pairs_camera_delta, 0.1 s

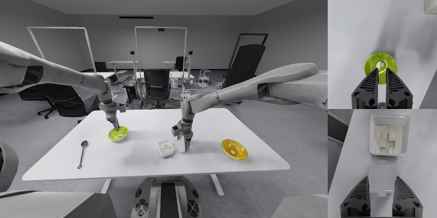R 139 266 682, 0 84 54, -40 -50 77, 100. L -361 154 721, 0 84 55, 35 51 -78, 28. Base. Camera 615, 0 -84 -55

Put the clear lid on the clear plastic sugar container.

R: position x=-3 y=-34 z=-19 rotation rx=+0.1 ry=+0.7 rz=+0.6 grip=-4 | L: position x=+0 y=+0 z=+0 rotation rx=+0.0 ry=+0.1 rz=+0.0 grip=+1
